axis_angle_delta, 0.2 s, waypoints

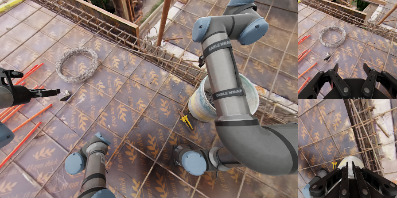R 577 -431 332, -17 5 -98, 60 -78 -15, 16. L 376 397 426, 48 -1 -88, -3 -100 0, 87. Camera 178 -109 886, 30 2 -95, -1 -100 -3

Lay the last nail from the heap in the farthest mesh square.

right position: -3.6 -5.2 4.4; rotation: 0.61 -0.10 0.79 12.4; gripper: 1.5
left gripper: 8.8
